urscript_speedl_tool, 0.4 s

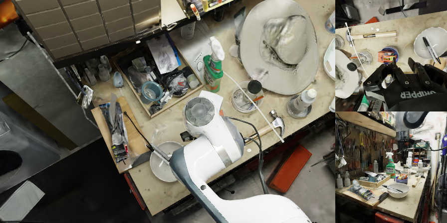R 116 1091 270, 13 99 10, -91 16 -38, 42. Camera 1273, 0 95 30, 100 0 0

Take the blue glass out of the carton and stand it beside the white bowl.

speedl(in_tool([-0.100, 0.061, 0.024, -0.07, -0.07, -0.03]), a=5)
rq_move(134)
